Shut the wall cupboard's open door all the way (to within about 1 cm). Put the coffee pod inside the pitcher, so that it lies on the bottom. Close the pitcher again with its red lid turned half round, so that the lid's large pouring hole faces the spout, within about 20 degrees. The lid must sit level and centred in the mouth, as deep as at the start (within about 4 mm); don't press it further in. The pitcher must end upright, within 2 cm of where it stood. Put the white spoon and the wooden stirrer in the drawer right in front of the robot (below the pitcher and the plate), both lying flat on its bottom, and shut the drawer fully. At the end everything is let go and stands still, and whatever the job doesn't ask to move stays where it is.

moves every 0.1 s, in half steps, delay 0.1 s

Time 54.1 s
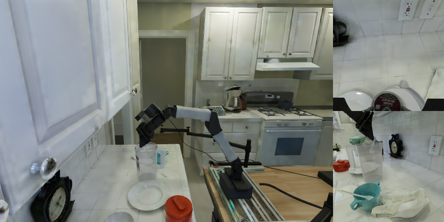C515 R464607474427568508514503599040

R533450508501486502500
R530446507502488504500
R527442509501490506500
R523446506502490508500
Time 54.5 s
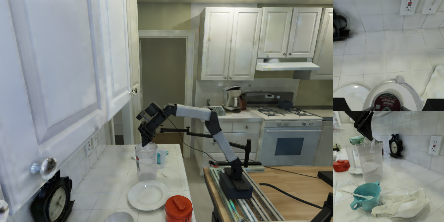C515 R467607476430571505510503599040

R521450501502492508500
R517450498502492508500
R515448494503494510500
R513448495503494510500
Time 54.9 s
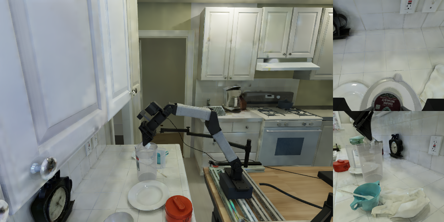C515 R468607477431572503509504599040

R513452498503494510500
R512452496503494510500
R510456497503496510500
R506466499502498508500
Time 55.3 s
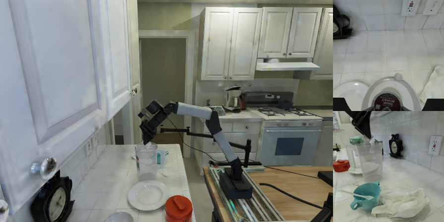C515 R469604477430571502507504600040

R502484499
R497502499
R497516499
R497518499
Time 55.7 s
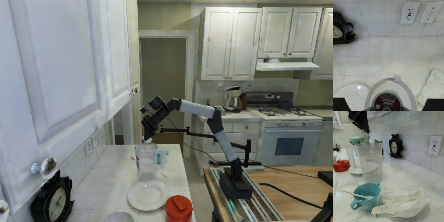C515 R470599477427568502506503600040

R497518499
R497516499
R497516499
R497516499
R497516499
R497516499
R493544504500502491500
R488572508499502485500
R487566509500502487500
R482572509500502487500
R482570509500502487500
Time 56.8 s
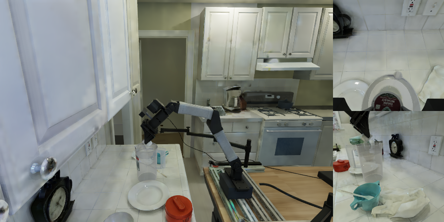C515 R470605477431572502506503600040

R483568511500502487500
R483564511500502487500
R486554512499502489500
R487542509500502491500
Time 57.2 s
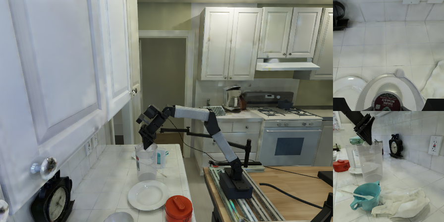C515 R469614478436577502507503600040

R488532508
R488526506
R488524506500502496500
R488528506
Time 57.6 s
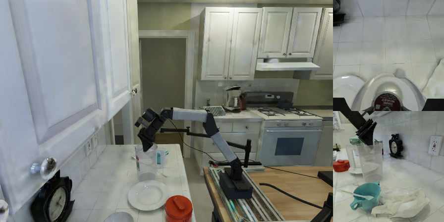C515 R468618478438579502507503600040

R486532507499502494500
R488526506
R489516505
R492506506
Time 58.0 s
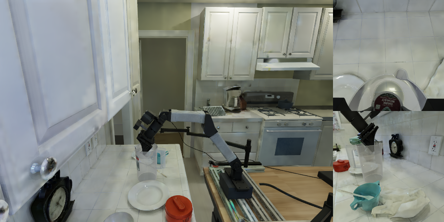C515 R467622478440580502507502600040

R492502506
R492502506
R492502506500502500519
R494502505500502500519
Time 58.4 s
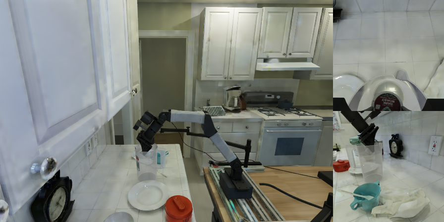C515 R467622478440580502507502600043

R497504504500502500512
R501504502
R503504501
R503504501
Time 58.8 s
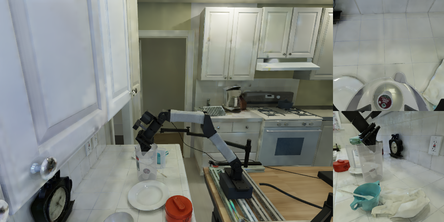C515 R466622479440580503507502600058

R503504501
R503504501
R503504501
R503504501
R503504501
R503504501
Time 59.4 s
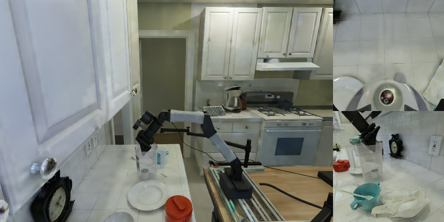C515 R466622479440580503507502600058

hold
hold
R497492499
R497492499
